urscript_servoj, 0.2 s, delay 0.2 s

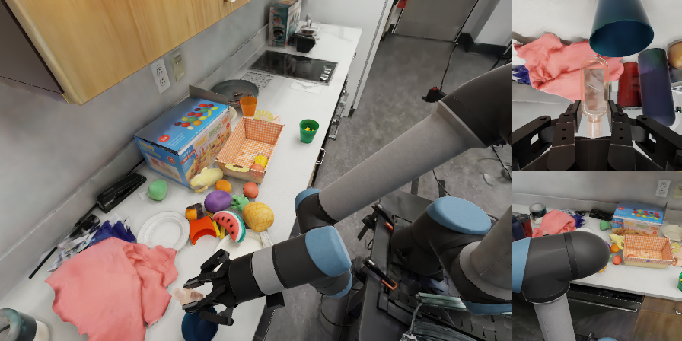R joints -154 -70 125 -205 -86 178, 507 410 170, 75 44 -49, -50 86 0, 30. Camera 342 486 685, 26 -62 -74, -92 -39 0
servoj([-2.6944, -1.2300, 2.1763, -3.5754, -1.5024, 3.1009])
rq_move(165)

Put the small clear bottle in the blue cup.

servoj([-2.6245, -1.1701, 2.1312, -3.6109, -1.5600, 3.1380])
rq_move(254)
